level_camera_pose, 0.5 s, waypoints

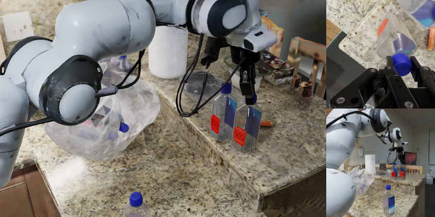R 235 586 922, 20 98 -2, 26 -4 96, 31. Camera 886, 0 56 83, 100 0 0
R559647481520598498526496596031

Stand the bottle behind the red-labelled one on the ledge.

R560646482520598493543497590000
